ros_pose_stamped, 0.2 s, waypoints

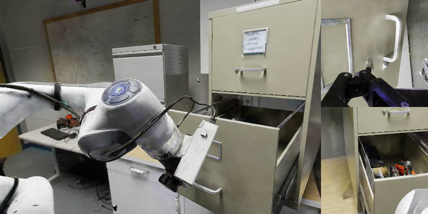R 272 -345 276, 62 -7 -78, -77 14 -62, 70. Camera -173 -556 591, 81 54 -23, 54 -84 -6
pose: {position: {x: 0.2719, y: -0.3446, z: 0.2756}, orientation: {x: -0.609, y: 0.721, z: -0.240, w: 0.226}}
gripper: {position: 0.0699}

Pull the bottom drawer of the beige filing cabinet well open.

pose: {position: {x: 0.2602, y: -0.3524, z: 0.2746}, orientation: {x: -0.606, y: 0.728, z: -0.242, w: 0.209}}
gripper: {position: 0.0834}
